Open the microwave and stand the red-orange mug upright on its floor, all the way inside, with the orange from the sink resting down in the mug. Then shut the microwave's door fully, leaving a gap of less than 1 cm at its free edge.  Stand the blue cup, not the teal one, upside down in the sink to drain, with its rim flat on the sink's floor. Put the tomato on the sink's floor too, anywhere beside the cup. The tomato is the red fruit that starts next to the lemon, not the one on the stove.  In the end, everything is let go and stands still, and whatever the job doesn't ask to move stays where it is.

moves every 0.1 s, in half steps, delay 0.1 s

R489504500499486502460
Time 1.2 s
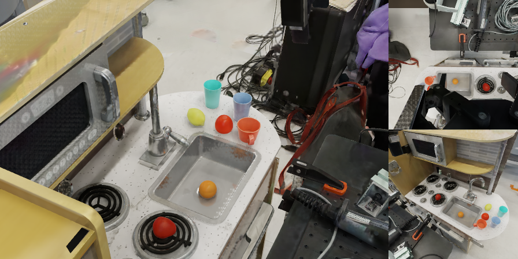C541 R539586402521598502455511411088e618491331

R476508500500470504460
R447516501501434509462
R424524500502406512473
R406532501501382513483
R399536502503368514493
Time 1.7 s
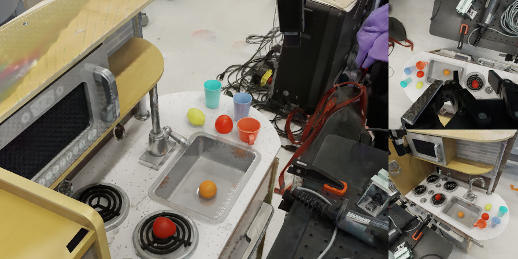C541 R531588402515599507485509402049e618490332

R395536505503362514500
R395536507503360514500
R395536507506362511500
R395534505507364509500
R393536502512364503500
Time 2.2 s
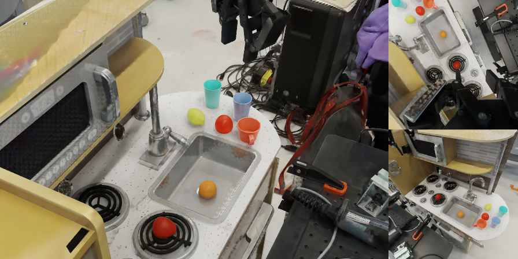C541 R512594402497599514563513424046e613490338

R389534500517364496500
R382532501525364493500
R376532505530362491500
R374532509533362488500
R374532513536362487500
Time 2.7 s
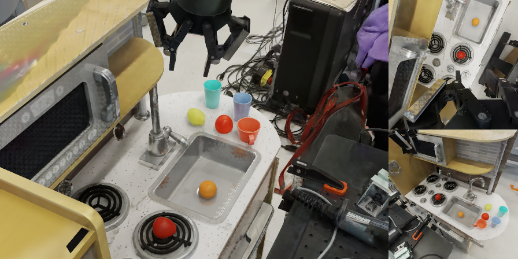C541 R493601400484597518599516501046e602490343

R380534520536372487500
R385536525533384488500
R401542533525414491500
R412548538518442495500
R423552543510468498500
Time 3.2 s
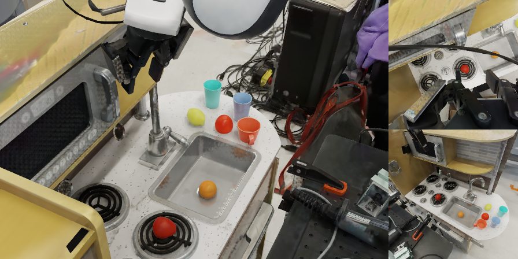C541 R475608401476595522574503567046e586494346

R431552544504482500500
R445544542502490501500
R456532537
R467518527
R473506517e483512519
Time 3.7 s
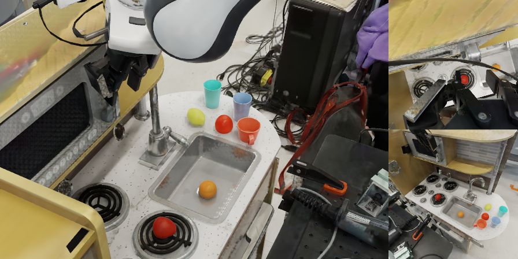C541 R467617407476594523567499575046e574498349

R479498508e493506517
R483494508
R489494510
R490494509
R492496508
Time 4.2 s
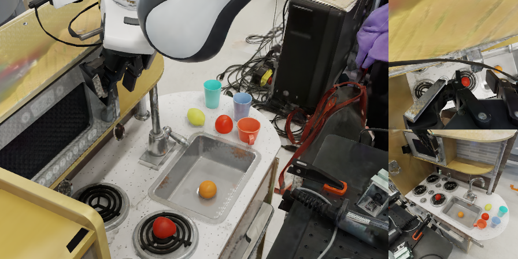C541 R465618408475594522567501575046e572499351

R493500506
R497502503
hold
hold
hold
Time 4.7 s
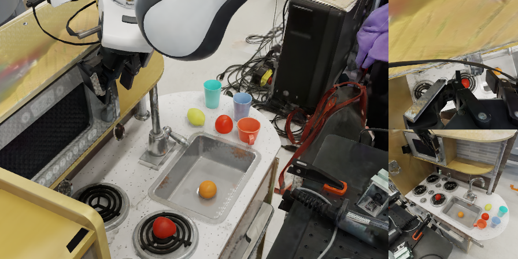C541 R464617408475594522566500575046e572500352

hold
R502498501500502500460
R502498501500502500460
R502498501500502500460
R502498501500502500469
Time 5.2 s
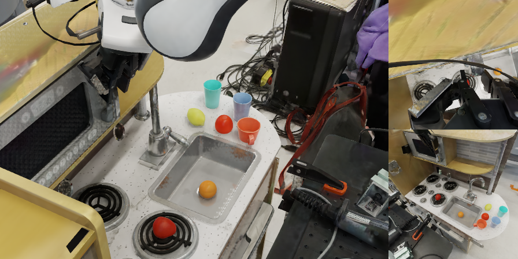C541 R464618409474594522566500575027e572500352

R501498498500502500479
R499498497500500500479
R499498497500500500479
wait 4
R512498488500506500490
R524498480500510500490
R551498457500520500490
R579498434499530502490
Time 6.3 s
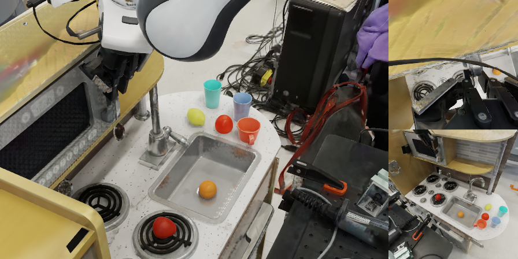C541 R465618409475594523567499574021e573499351

R599498407499536502490
R610498391497540501490
R610498375497540503490
R606498365497540501490
R600498354496538500490
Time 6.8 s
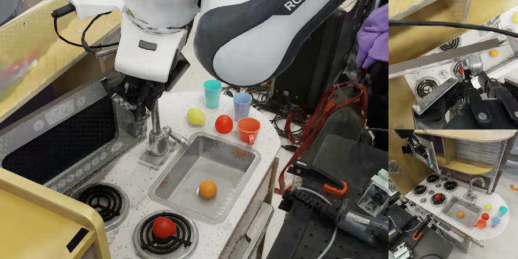C541 R478618397480593530583499556021e582495346

R592498348496538500490
R579498342496538500490
R566498341498536499490
R551498346498536499490
R539496354499534502490
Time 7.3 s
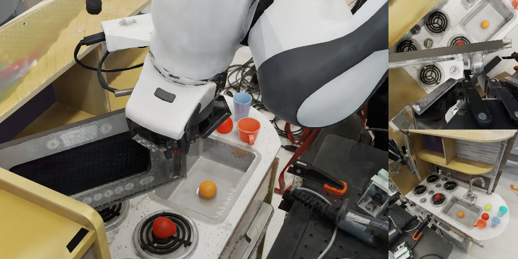C541 R491618372489594533595499532021e594491340

R526496383499528502490
R520496408499520502490
R514496443497512501490
R512496468496508500490
R511496481496506500490
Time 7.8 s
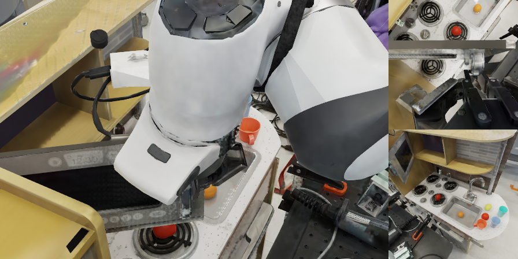C541 R494618355493593536598500519020e597491337

R511496485496504498490
R511496485496504498490
R511496485496504498490
R510496487
R510496491
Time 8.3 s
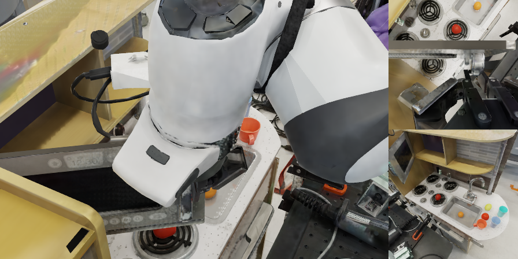C541 R494618354493594534598501518020e597491337

R510496498
R510496502
R509496504
R509496504
R509496504501500498540
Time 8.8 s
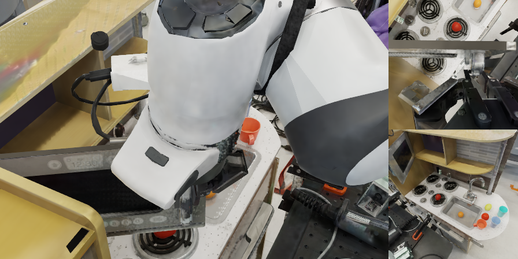C541 R494618353493594534599501517020e597490337

R509496504501500498540
R509496504501500498540
R503498503500500500533
R501486503497498501523
R499472502497498501514
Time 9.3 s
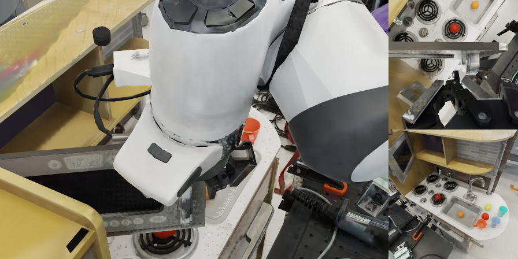C541 R496616353494594534599500516055e599490337

R499430506497500501500
R499394513497500503500
R502390542483506510500
R505402570470514520500
R513442617452524530500
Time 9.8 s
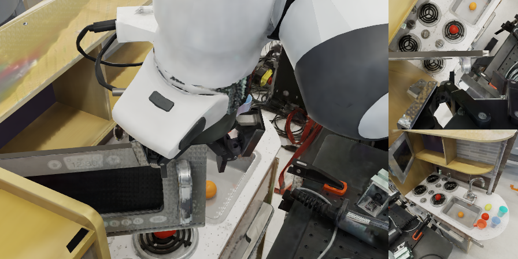C541 R496603355493595530599503513064e608490337

R521476653443532536500
R524502672436536542500
R524514676436538547500
R518534665448542541500
R511550653458546532500
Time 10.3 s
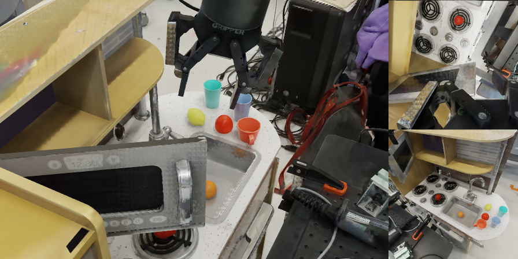C541 R502598380475597493596524484064e620491344

R500588631477552514500
R491622622491558496500
R487650621502560481500
R486668623507562473500
R489672632510562467500
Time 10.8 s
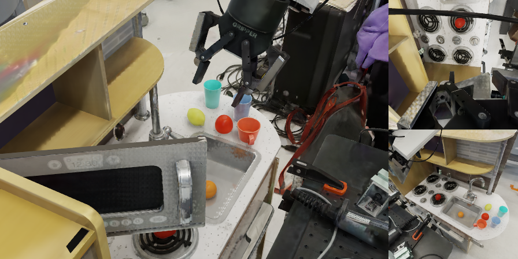C541 R505612397463591482581523447064e609492350

R491672642512562466500
R492674649513562464500
R494676650513564464500
R498680647511566464500
R500684646509566465500
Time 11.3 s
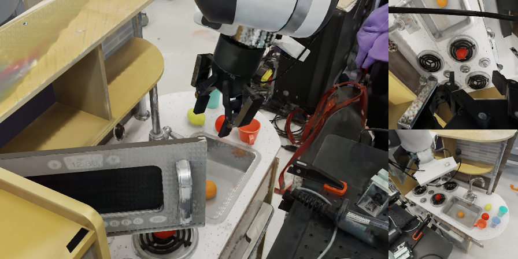C541 R504640411474596492557509419064e573500349

R503686645509568465500
R504688643506568466500
R502684636503566468500
R503680630502564470500
R504652613504552476500
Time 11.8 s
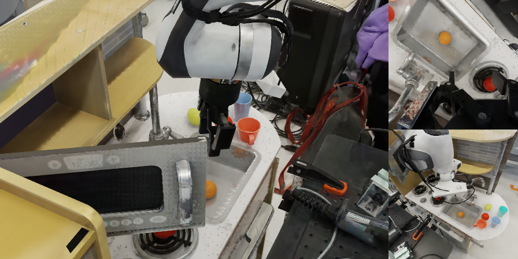C541 R504668429490600498521500402064e546522353

R505626596504540480500
R504586571506524487500
R503554554504514491500
R505532544504508495500
R508520536504506495500
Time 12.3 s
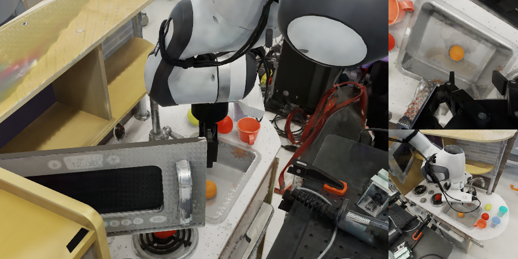C541 R504684438499600498501498400064e536540358

R514516534504504495500
R516518533504504495500
R518518529504502495500
R514516523
R508510512
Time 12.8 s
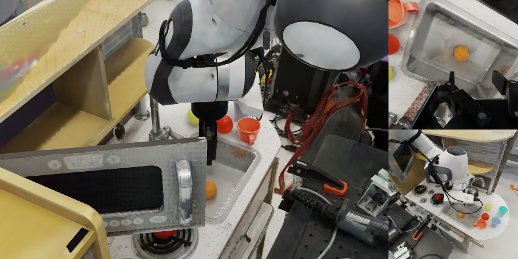C541 R504685441499600499499499400064e536542360

R502504505
hold
R496496498
R499494497
R499496497
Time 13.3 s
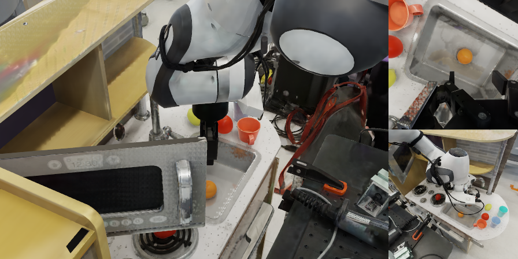C541 R505687443501600500499500400064e535544361

R502496496
R500496496
R501496494
R502496494
R502496494
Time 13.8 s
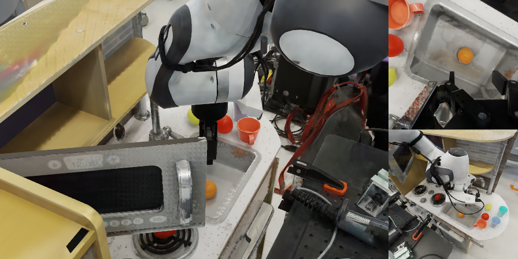C541 R504687443501600501499501400064e535544361

R504496495
R506496496
R504496495
R503496497
R501496498
hold
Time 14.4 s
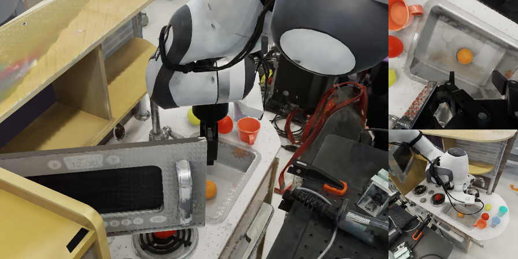C541 R505686443501600501499501400064e535544360

hold
hold
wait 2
R500524500
R499546502
R500586504
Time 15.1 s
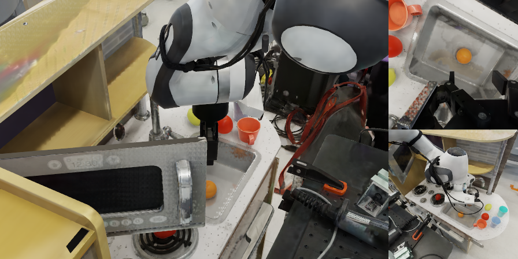C541 R505687442500600500499500400064e535544361

R502624510
R499642517
R494648524
R491632527
R486616527
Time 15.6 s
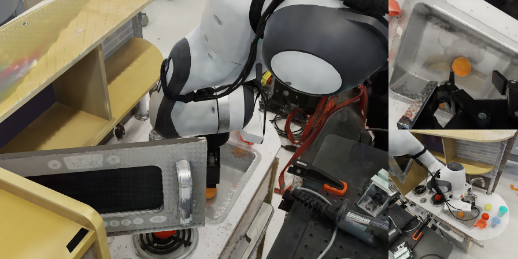C541 R507703439503600500500500400064e534554365

R484590526
R483570523499502506500
R485548520499502506500
R486534518499502506500
R487528514499502506500
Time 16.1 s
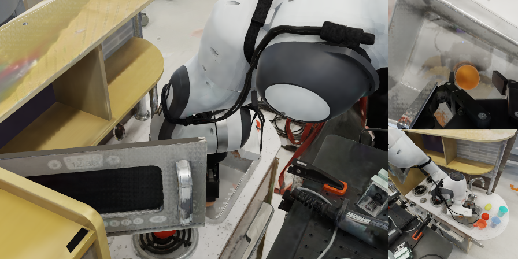C541 R507714441503600500500500400064e533565368

R488524512499502506500
R491524511
R495522511
R499518508
R498510506
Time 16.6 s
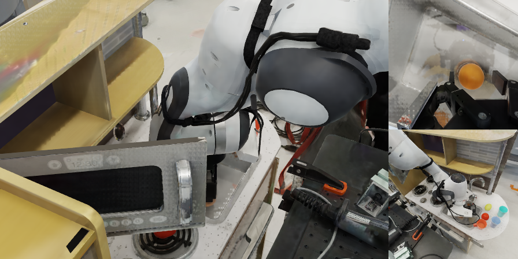C541 R505717442501600500498500400064e534567369

R497504501
R496498498
R497494497
R499494497
R502494496
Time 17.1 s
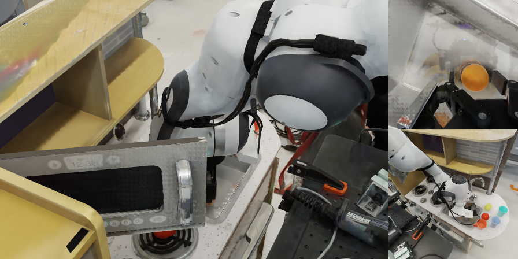C541 R505718443500600500499500400064e534569370

R503496497
R503496497
R503496497
R503496497
R503496497
R503496497
R503496497
R503496497
R503496497
R503496497
R502496496
R502496496
R502498496
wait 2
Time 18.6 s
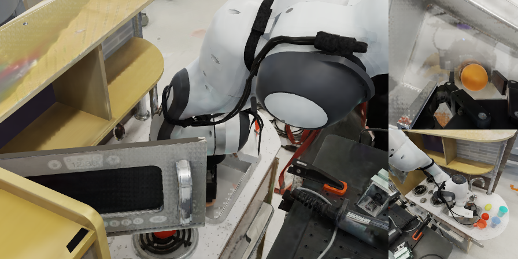C541 R505718443500600500499500400064e534568370

hold
R498500499501500498460
R498500499501500498460
R498500499501500498460
R500500500501500498460
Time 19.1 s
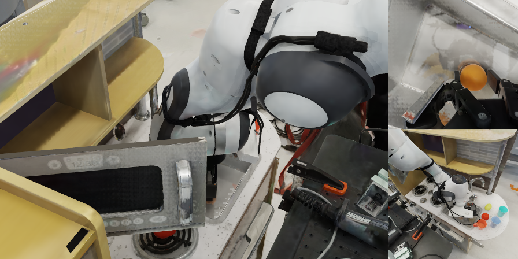C541 R505718443500600500499500400046e534568370

R500500500501500498460
R501500503501500498460
R501500503501500498460
hold
hold
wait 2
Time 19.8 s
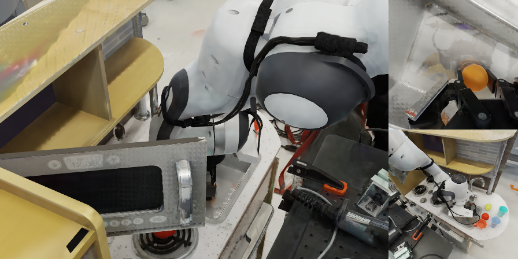C541 R505717442500600500500500400041e534568369

R502484501
R502466501
R502420501
R501378498
R512348507
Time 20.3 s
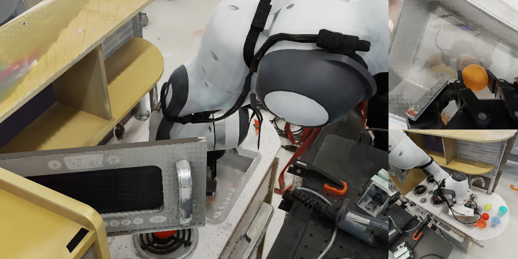C541 R505713444501600501501501400041e534564368

R524332515
R549346534497510503490
R565366552497516503490
R575410563497536503490
R576446572497556503490
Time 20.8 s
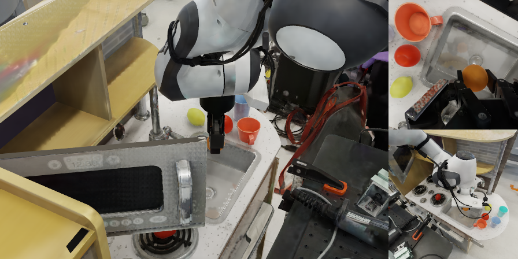C541 R511686453502600502495502400041e537546367

R572480577497576503490
R566502580498590504490e521520557
R556514583498596504490
R546520590501596503490
R531522579501578503490
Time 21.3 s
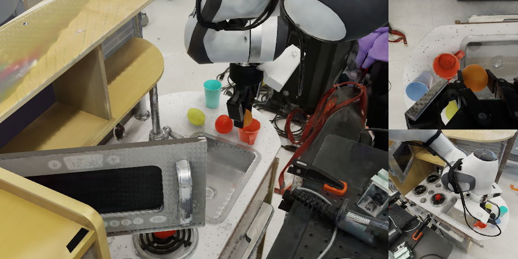C541 R526680465502600499447500415041e541543373

R516524568503560503490
R499524548503536503490
R487522531502520505490
R482518523502510505490
R479514519502504505490
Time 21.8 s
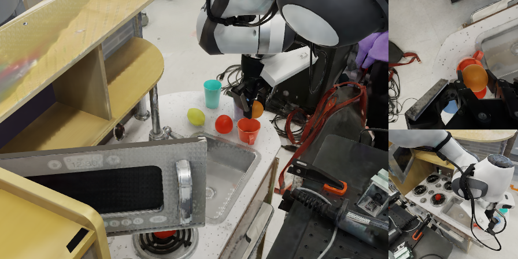C541 R532682473503600499424502435041e542548378

R481512518502502505490
R481512518502502505490
R487512516
R493510512
R499506508
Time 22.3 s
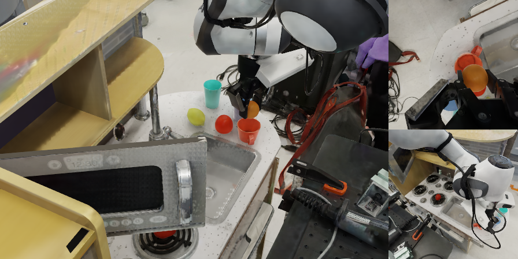C541 R530683474501600500423501436041e542549378

R500502504
hold
hold
R499496497
R500498496
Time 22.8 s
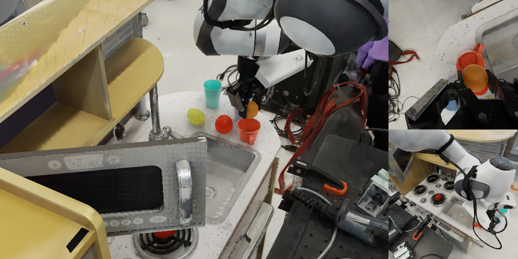C541 R530684475501600500423501437041e542551379

R500498496
R500498496
R500498496
R500498496
R500498496
R500498496
R500498496
R500498496
R500498496
R500498496
R500498496
R500506496
R500516496
R502532496
R503548497
R506552502
R509554510
R507542518
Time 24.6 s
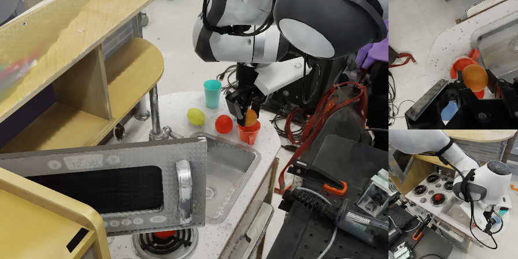C541 R529688472500600497423498436041e542552379

R503530523507500499490
R499520528507500499490
R499516528506500501490
R499516528506500501490
R502516527506500501490
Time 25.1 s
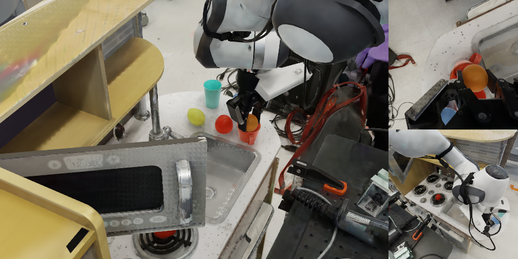C541 R530690471500600497423499436041e541554380

R501516522
R500514515
R499508508
R497502503
hold
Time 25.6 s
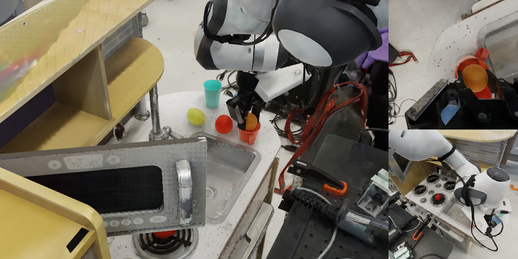C541 R530692474500600500423500436041e542556381

hold
R503502497
R503502497501500498535
R503500497501500498535
R503500497501500498535
